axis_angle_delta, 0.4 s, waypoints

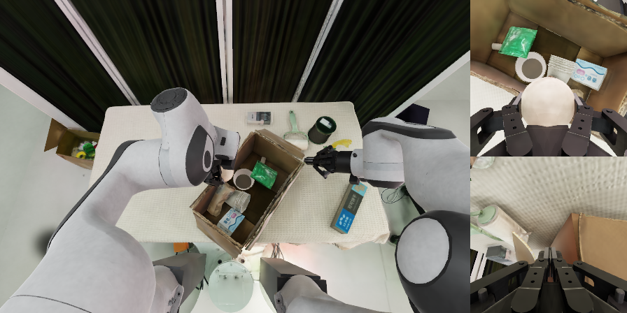R 466 -275 102, 23 71 -67, -95 32 0, 1. L 368 36 232, -10 -24 -96, -99 14 7, 55. Camera 178 -16 864, 36 3 -93, 6 -100 -1

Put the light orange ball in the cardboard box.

right gripper: 0.0
left position: -2.6 -7.4 -1.0; rotation: -0.29 -0.04 -0.95 24.9; gripper: 4.0
